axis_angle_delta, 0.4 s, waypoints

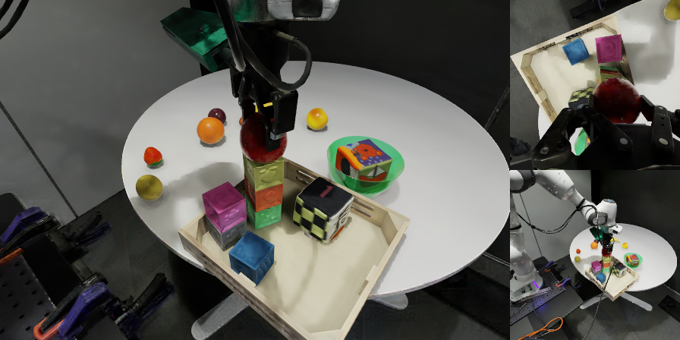R 495 -199 207, 0 0 -100, 36 93 0, 70. Camera 210 -436 461, 56 50 -66, 64 -77 -2

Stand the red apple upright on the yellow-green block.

position: 0.3 -0.1 -0.3; rotation: 0.59 -0.16 0.79 0.3; gripper: 3.1
